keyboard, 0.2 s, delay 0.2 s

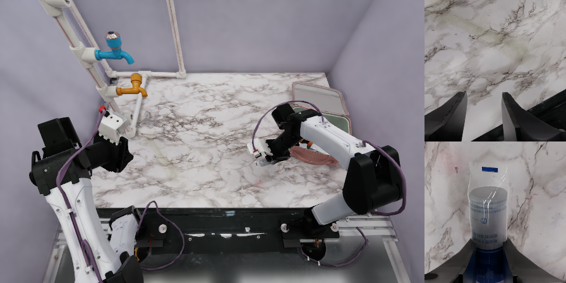R 227 765 348, -40 91 -15, -31 2 95, 22. L -257 588 288, 37 65 67, 88 0 -48, 32. Camera 852, 0 87 49, 100 0 0

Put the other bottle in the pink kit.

R> w1 x22 L> x1
